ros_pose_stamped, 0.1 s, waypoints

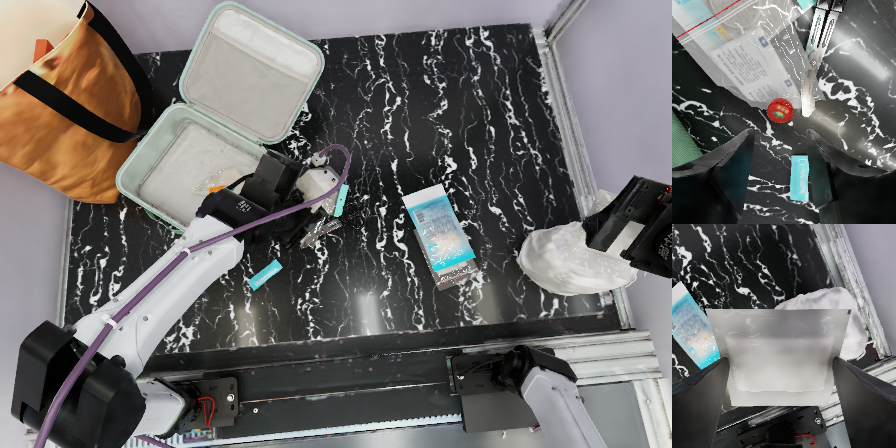R 215 -403 272, 61 -26 -75, -40 -92 0, 85. L 312 75 70, 22 -34 -91, -81 -58 2, 43. Camera 146 3 768, 22 -2 -97, -9 -100 0
right_pose: {position: {x: 0.2147, y: -0.4031, z: 0.2716}, orientation: {x: 0.916, y: -0.189, z: 0.348, w: 0.072}}
right_gripper: {position: 0.0853}
left_pose: {position: {x: 0.3121, y: 0.0753, z: 0.0695}, orientation: {x: 0.871, y: -0.445, z: 0.179, w: 0.105}}
left_gripper: {position: 0.0432}

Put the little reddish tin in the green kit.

right_pose: {position: {x: 0.2148, y: -0.4032, z: 0.2715}, orientation: {x: 0.916, y: -0.191, z: 0.346, w: 0.071}}
right_gripper: {position: 0.0789}
left_pose: {position: {x: 0.3099, y: 0.0754, z: 0.0673}, orientation: {x: 0.786, y: -0.594, z: 0.132, w: 0.107}}
left_gripper: {position: 0.0424}
